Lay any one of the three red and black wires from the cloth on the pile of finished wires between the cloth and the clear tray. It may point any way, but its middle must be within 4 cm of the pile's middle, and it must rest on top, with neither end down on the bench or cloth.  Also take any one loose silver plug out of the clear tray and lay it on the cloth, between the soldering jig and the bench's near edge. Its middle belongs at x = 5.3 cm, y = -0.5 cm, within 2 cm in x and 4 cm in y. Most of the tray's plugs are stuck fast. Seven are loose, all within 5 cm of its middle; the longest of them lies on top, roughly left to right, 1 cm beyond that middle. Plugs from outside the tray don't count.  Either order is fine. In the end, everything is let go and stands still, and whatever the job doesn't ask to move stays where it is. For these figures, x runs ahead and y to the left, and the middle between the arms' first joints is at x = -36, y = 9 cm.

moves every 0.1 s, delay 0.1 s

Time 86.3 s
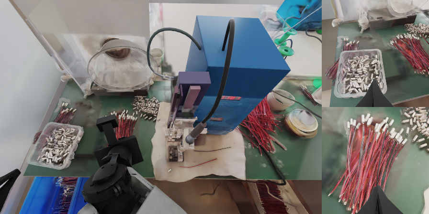C561 R470605276481581556595500533001e555576168 L421583254520545587597501477000e411560098

R489506513500506500500
R492506510500505500500
R495506507500503500500
R496505506
R498505505501502500500
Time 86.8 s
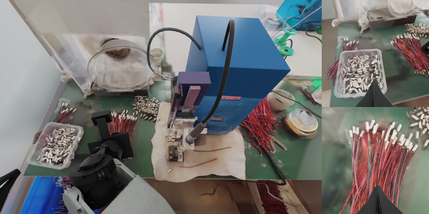C561 R466609280485581556597500526001e547576171 L421583254520545587597501477000e411560098

R499506505
R498506504501502500500
R498506504e490501497
R498503503e491501497
R497501501
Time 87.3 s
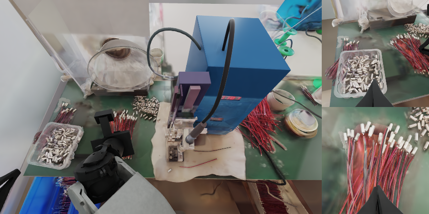C561 R466611283486580558597499524001e546576171 L421583254520545587597501477000e411560098

hold
hold
hold
hold
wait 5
R500499500500500500525
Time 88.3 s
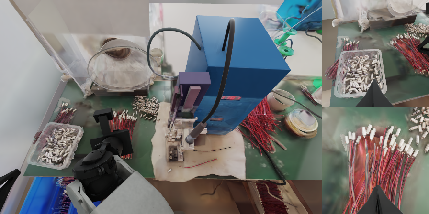C561 R465611283486580558597500523001e545576171 L421583254520545587597501477000e411560098

R500499500500500500525
R500499500500500500518
hold
R501488498501499500500
R501476496503497501500
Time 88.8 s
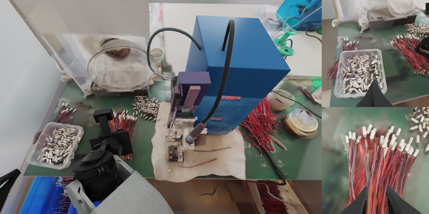C561 R465611283486580558597499524024e546576171 L421583254520545587597501477000e411560098

R507467486507494502510
R513464477510492503510e538501481
R523469467511491502506e554498475
R524473461510490502500
R522472461510489503508
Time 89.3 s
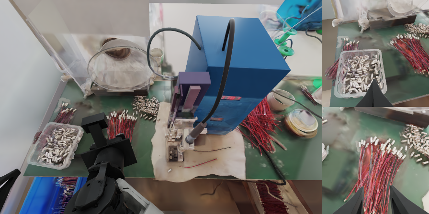C561 R469594274475571566594500535033e559576165 L421583254520545587597501477000e411560098

R524469464511490503508e566485483
R521472469510491503500e558484488
R518477474508493503500e551483491
R512490484504496501500
R506498495
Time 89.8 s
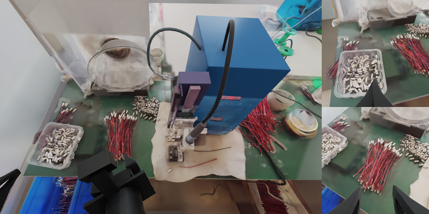C561 R477582259462559571588499548040e583571159 L421583254520545587597501477000e411560098

hold
hold
hold
L500500500500500500540
L500500500500500500540
L500500500500500500531
